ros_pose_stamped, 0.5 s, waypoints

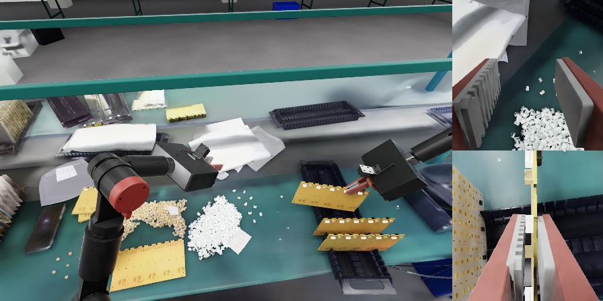R 477 -362 157, 3 55 -83, 99 -13 -5, 6. L 507 39 238, 57 -56 -60, -70 -72 0, 32. Base. Head 0 45. Camera 108 2 685, 71 0 -70, 0 -100 0
right_pose: {position: {x: 0.4769, y: -0.3622, z: 0.1569}, orientation: {x: -0.724, y: -0.627, z: -0.200, w: 0.207}}
right_gripper: {position: 0.0063}
left_pose: {position: {x: 0.5071, y: 0.0393, z: 0.2378}, orientation: {x: 0.829, y: -0.337, z: 0.413, w: 0.169}}
left_gripper: {position: 0.0319}
base: {forward: 0.0000, left: 0.0000, turn_left: 0.000}
head: {pan: 0.000, tilt: 0.786}

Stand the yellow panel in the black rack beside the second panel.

right_pose: {position: {x: 0.4469, y: -0.4152, z: 0.1544}, orientation: {x: -0.685, y: -0.680, z: -0.188, w: 0.183}}
right_gripper: {position: 0.0000}
left_pose: {position: {x: 0.5072, y: 0.0396, z: 0.2378}, orientation: {x: 0.829, y: -0.337, z: 0.413, w: 0.169}}
base: {forward: 0.0000, left: 0.0000, turn_left: -0.001}
head: {pan: 0.000, tilt: 0.784}
